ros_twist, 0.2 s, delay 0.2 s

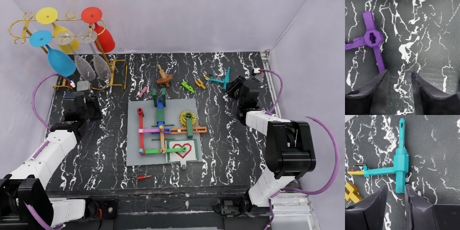R 528 -307 66, 91 -7 -41, -26 -87 -43, 25. L 398 314 91, 72 10 -69, 14 -99 1, 33. Camera 73 -3 839, 37 -2 -93, -2 -100 1

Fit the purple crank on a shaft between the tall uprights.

right_twist: {linear: {x: 0.004, y: -0.001, z: 0.007}, angular: {x: 0.00, y: -0.03, z: 0.01}}
right_gripper: {position: 0.025}
left_twist: {linear: {x: 0.003, y: 0.025, z: -0.009}, angular: {x: -0.04, y: 0.09, z: 0.14}}
left_gripper: {position: 0.032}
